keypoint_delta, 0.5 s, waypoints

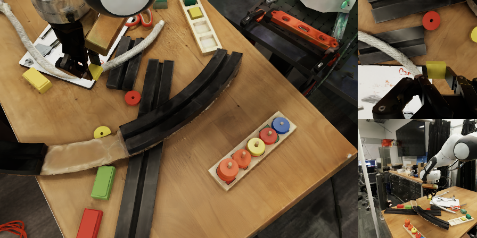R -181 512 378, 1 100 0, -34 0 -94, 31. Camera 596, 1 89 45, 100 -1 0

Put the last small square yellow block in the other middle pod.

R595495570475500474526500534
